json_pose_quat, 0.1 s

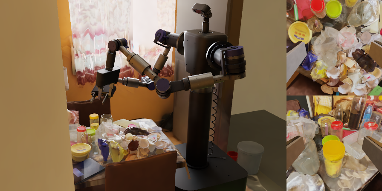R 633 -194 201, 54 77 -33, 82 -57 1, 78. L 635 74 341, 14 -20 -97, -85 -52 -1, 78. Camera 978 1677 932, -32 -88 -34, -94 34 0
{"right": {"position": [0.633, -0.194, 0.201], "rotation": [0.265, -0.723, -0.379, -0.513], "gripper": 0.078}, "left": {"position": [0.635, 0.074, 0.341], "rotation": [0.055, 0.866, -0.485, 0.110], "gripper": 0.078}}

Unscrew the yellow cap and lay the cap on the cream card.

{"right": {"position": [0.630, -0.198, 0.164], "rotation": [0.268, -0.724, -0.377, -0.512]}, "left": {"position": [0.637, 0.082, 0.337], "rotation": [0.056, 0.865, -0.485, 0.111]}}
